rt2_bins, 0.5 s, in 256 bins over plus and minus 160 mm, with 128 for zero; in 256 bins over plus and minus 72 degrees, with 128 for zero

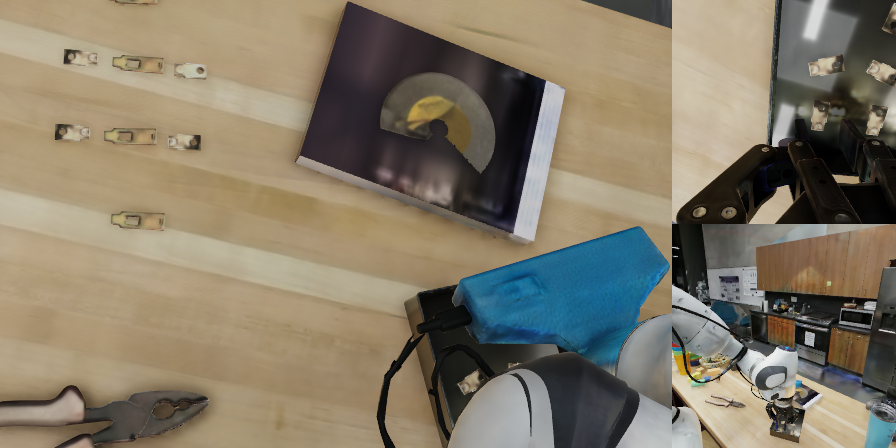R 327 -110 32, -3 3 -100, 25 -97 -4, 29. Camera 297 206 695, 27 -27 -92, -7 -96 26

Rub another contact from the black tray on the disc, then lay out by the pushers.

0 128 128 123 128 128 124 168
